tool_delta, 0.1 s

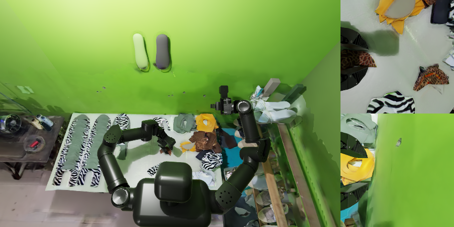R 334 1049 705, -3 83 56, 100 0 6, 52. L 3 1314 473, 31 90 -29, -68 0 -73, 36. Camera 1328, 1 85 52, 100 -1 0

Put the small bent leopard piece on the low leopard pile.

R500500500500500500501 L506500485501500500487
